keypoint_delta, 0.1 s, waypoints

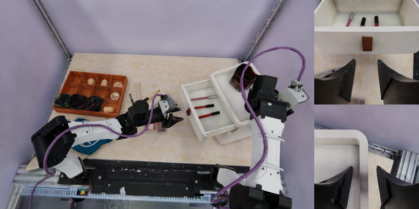R 437 621 309, 80 57 21, 27 -2 -96, 45. L 99 693 347, 96 9 28, 28 0 -96, 40. Camera 894, 1 87 50, 100 -1 0

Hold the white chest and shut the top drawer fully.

R503507504498501499498503509 L500500500499500505501500496
